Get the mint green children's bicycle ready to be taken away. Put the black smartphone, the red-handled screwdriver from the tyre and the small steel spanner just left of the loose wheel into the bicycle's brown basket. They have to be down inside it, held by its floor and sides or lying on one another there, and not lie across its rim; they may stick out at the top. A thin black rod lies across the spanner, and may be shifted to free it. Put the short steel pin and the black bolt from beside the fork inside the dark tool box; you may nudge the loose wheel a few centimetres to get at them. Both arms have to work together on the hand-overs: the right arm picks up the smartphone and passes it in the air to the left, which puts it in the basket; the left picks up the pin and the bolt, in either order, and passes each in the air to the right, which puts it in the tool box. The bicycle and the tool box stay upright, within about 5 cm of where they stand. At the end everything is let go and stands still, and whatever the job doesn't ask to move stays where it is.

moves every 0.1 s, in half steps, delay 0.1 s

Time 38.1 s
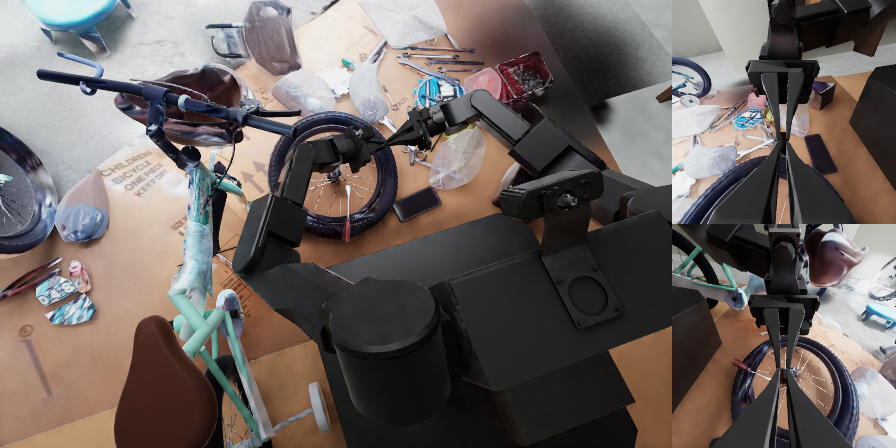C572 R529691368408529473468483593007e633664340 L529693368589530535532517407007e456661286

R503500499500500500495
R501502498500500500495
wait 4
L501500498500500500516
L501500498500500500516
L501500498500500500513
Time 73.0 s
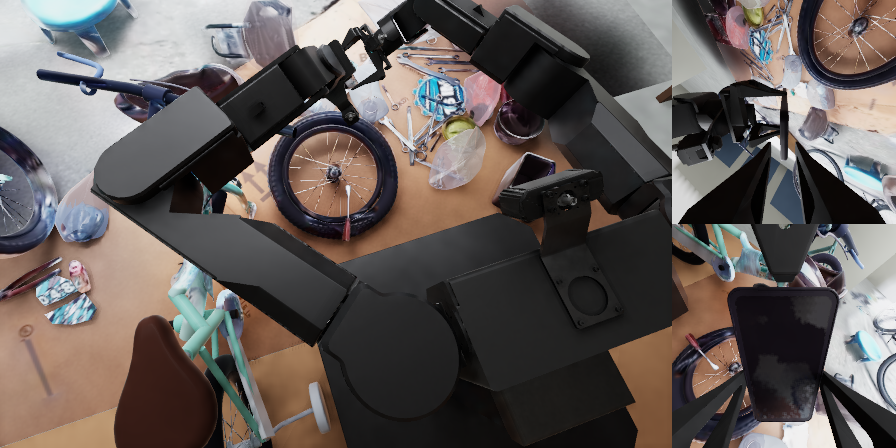C572 R500659394421553469444455569077e596617367 L497644382522572565420552469027e438591296

L502518514
L502516514
L506520516
L503518512
L500514509
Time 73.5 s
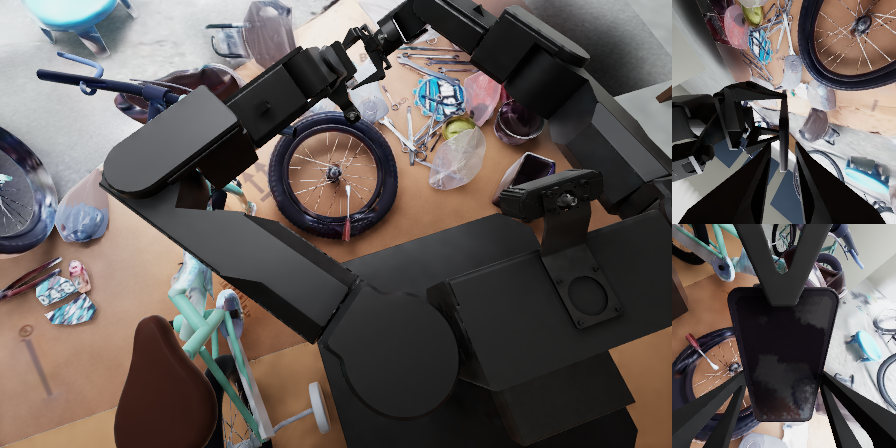C572 R500659394421553469444455569077e596617367 L498646384522573565420552469027e438592298

L499508506
L499508506499502502472
L502508505499502502472
L500506504499500502487
L503504503499500502491
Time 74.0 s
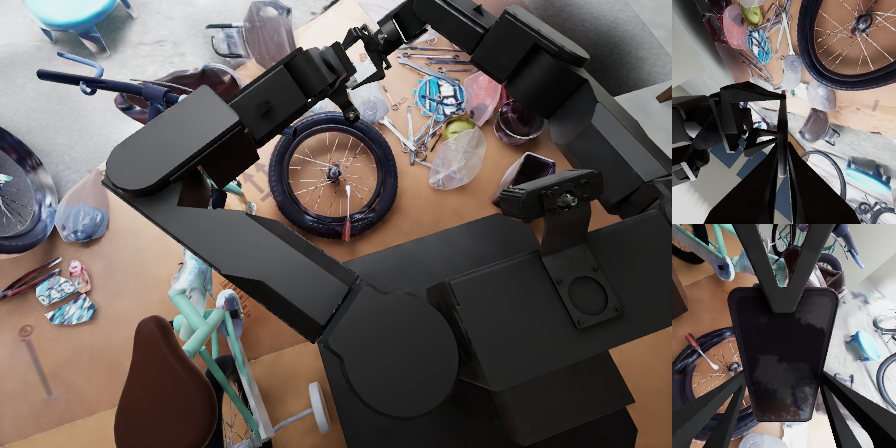C572 R500659394421553470444455569077e596617367 L498647384522572565420552470010e439592299

L502504501499500502491
L504502502500500500491
hold
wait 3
R501500498499500502520
R501500498499500502520
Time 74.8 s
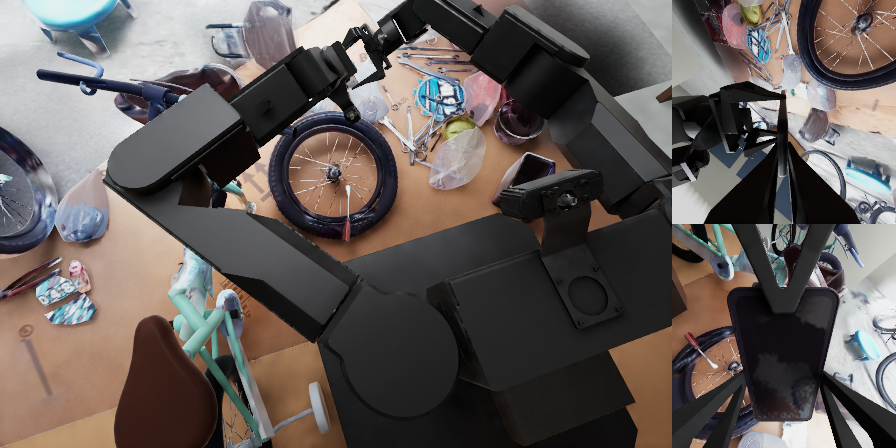C572 R500660395421553470444455569077e596617367 L498647385522572565420552470010e439593299

R501500498499498502518
R505510504 L500492500
R507514508500504496500 L497488501
R506514505 L497488501
R504508502 L500490500
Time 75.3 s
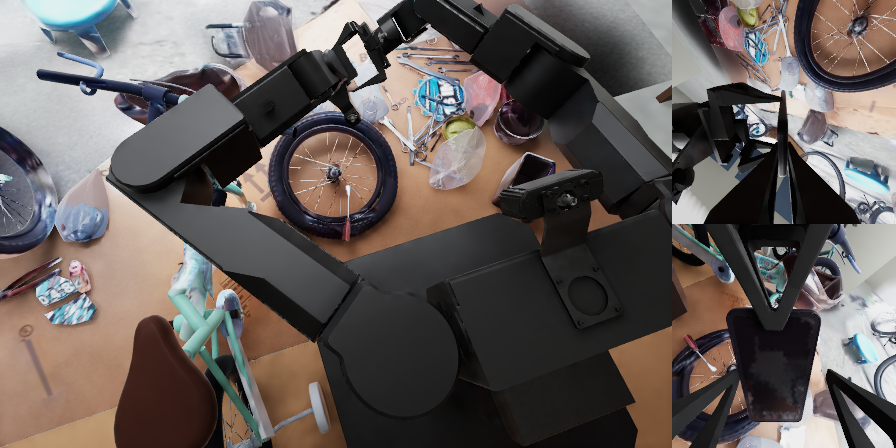C572 R499658394420551469444454569095e596617367 L498649384521574564420551469010e439593299

R511504505 L495482491
R518500508 L490474484
R527494513 L469464481496496500491
R536486517 L453448487494492499491
R538484522 L438438500494486499491
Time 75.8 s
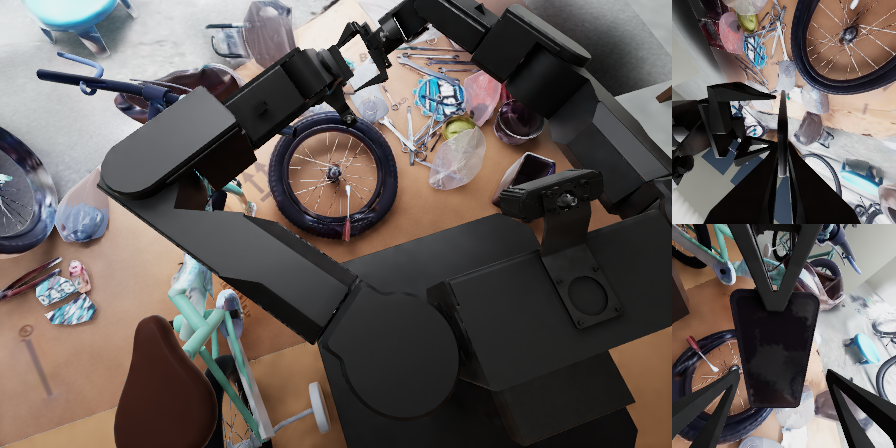C572 R503657395420551469444455570095e598617367 L492644380520577560421549464010e438589296

R528480515 L431442506492484498491
R521482507 L424448511491482500491
R515486505 L443464509496486500491
R520488509 L442468506496486500491
R524488509 L437470498489484499491
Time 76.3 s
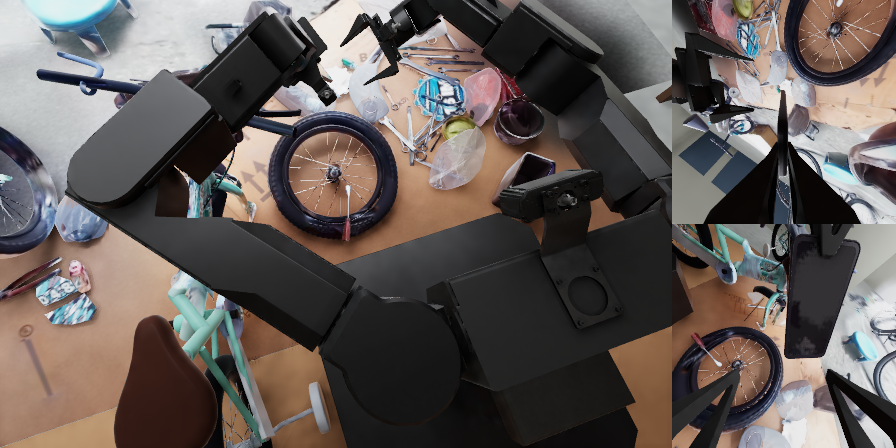C572 R506655397420551469444455570095e602615368 L482635381517581557425548454010e436582291

R526486510 L421456503490480502491
R520488509 L439462507497484501491
R521486507 L438466505497484501491
R522488504504500500500 L434470494491484500491
R530488507 L418456497492478503491
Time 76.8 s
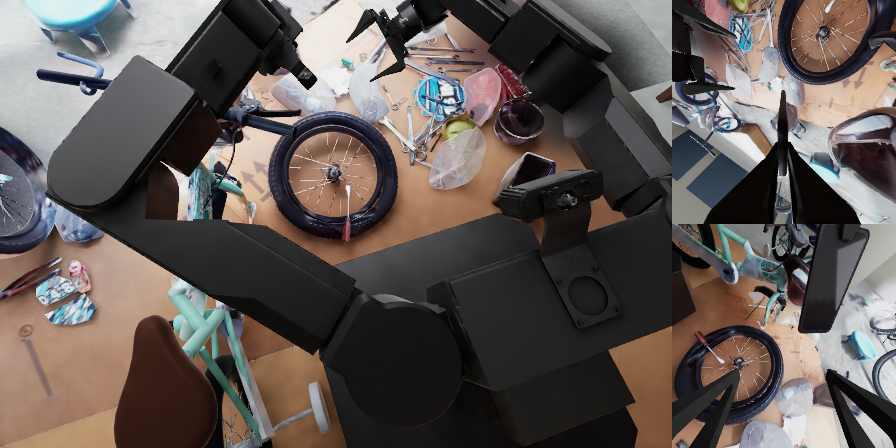C572 R510653398420552469444455569095e605614368 L470629380512586550432544441010e436576289

R523490506 L433460502498482504491
R521494503 L436464499498484504491
R522494499504502502500 L433468489495482502491
R529496500 L417458488495478502491
R524496500 L434464494498484504491
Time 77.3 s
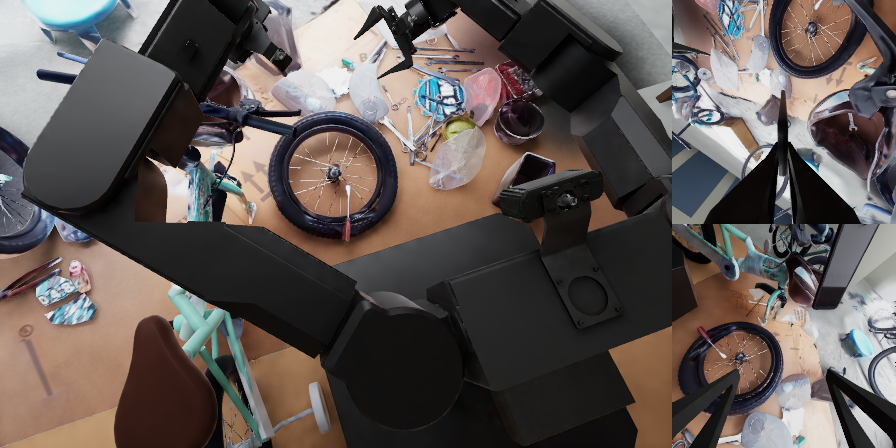C572 R515651399420552472445452568095e610615368 L454620379505589546441540430010e437570286

R521510497500504500500 L435468492498482504491
R520512490 L431474483493480501491
R527512488501502503500 L414466480492474503491
R523510497 L433468489497480503491
R526510492501502503500 L436482486494480499491
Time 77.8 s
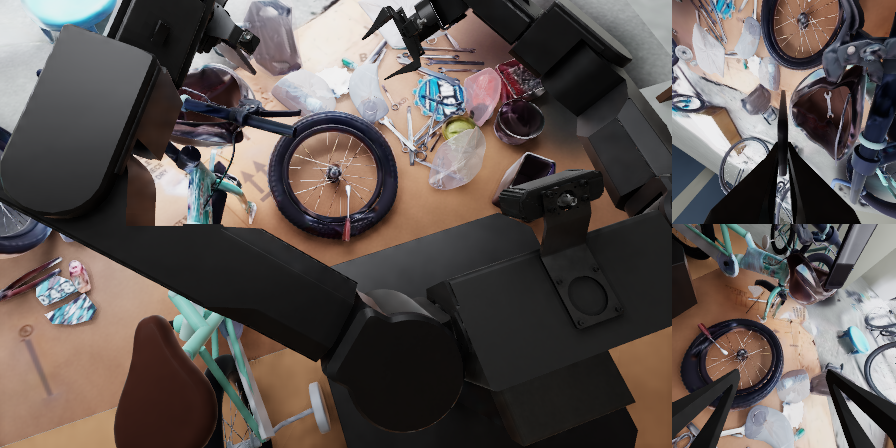C572 R519652398419553474446452569095e616617367 L442615376499591542451536421010e438566284

R527512490504504502500 L428498480484476497491
R529512489 L429500483487476500491
R531512490501504503500 L440514492484476501491
R531506490504506502500 L455534492479480497491
R527506488 L461532498481484502491
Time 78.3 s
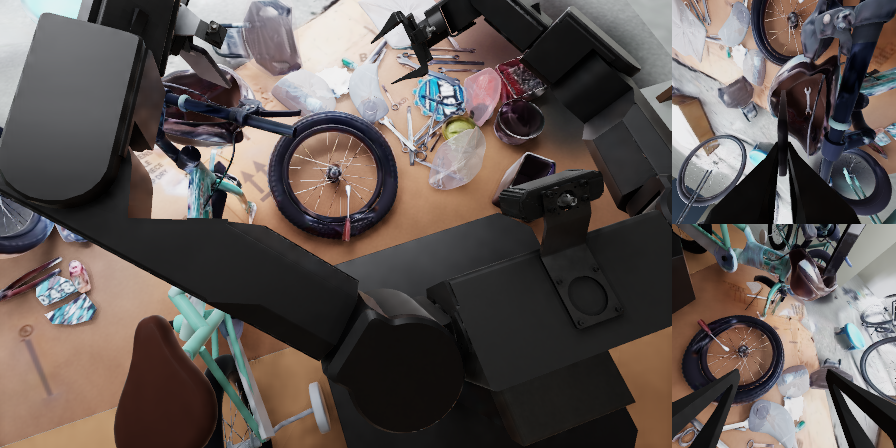C572 R523654396418553479449449569095e622621366 L429619372498596528467526409010e441564287

R526506492 L466544497486484502491
R524502491500502500500 L471566500484484501491
R528502491500504500500 L477582503480486500491
R524504496 L484554501487492500491
R527502495500504500500 L485540504492494503491
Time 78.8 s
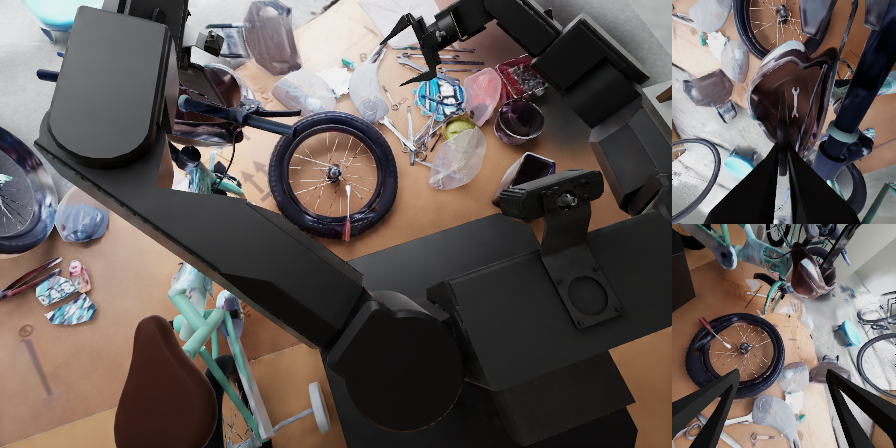C572 R528654396418553481450448570095e628623364 L425634372497599515476514404010e444568296

R526500492 L485534504496494505491
R529500494500504500500 L490540508496494505491
R523504497 L500532504
R523500493501504498500 L500526504496498500491
R526498492 L499518506
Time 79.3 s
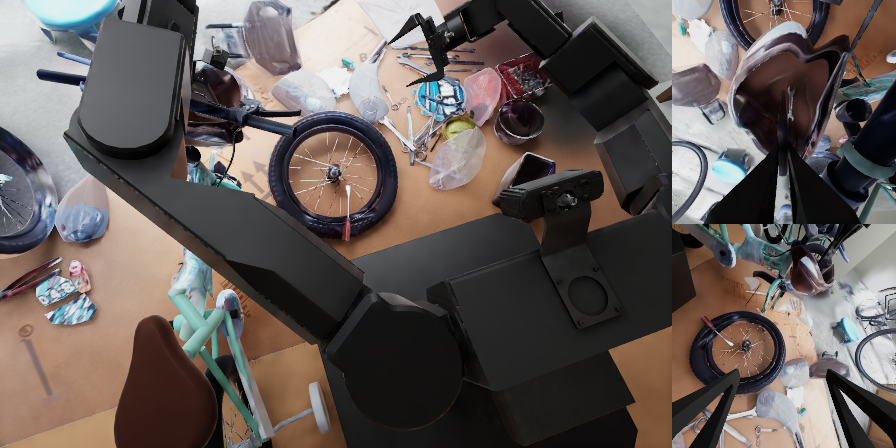C572 R531653395418555484452448571095e632624363 L422642372494599511479510403010e445573300

R529496494502502501500 L496514509499496502491
R523502497 L497512505
R520502494501502498500 L500510504
R519502493499504497500 L501514503
R522498495 L502516505
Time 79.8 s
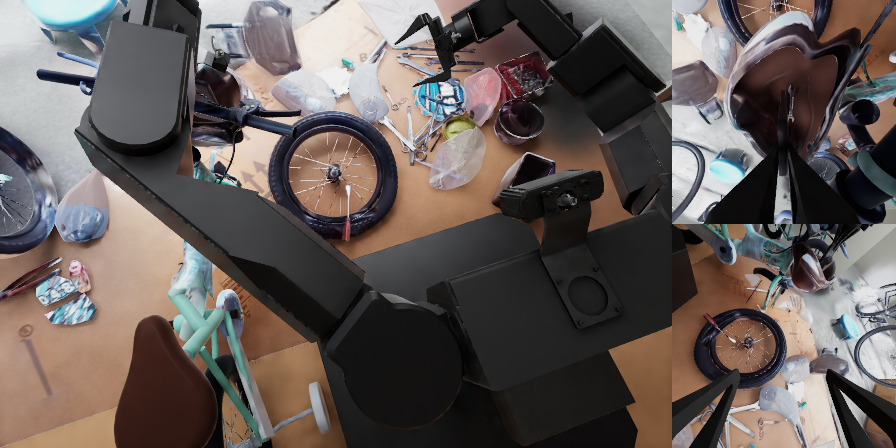C572 R535651394418556486453448571095e636625362 L422644373493599511480510402010e446575302

R526500496500504500500e528496491 L502516505498498499491
R524502496e526494492 L504512506
R520508496 L502506505
R509506495
R504506495
